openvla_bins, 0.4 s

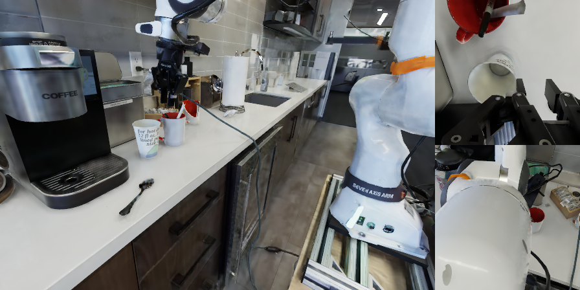R -155 -137 646, -16 89 43, 77 38 -50, 29. Camera 342, 6 -91 -41

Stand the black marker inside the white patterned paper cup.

119 112 155 123 142 125 85
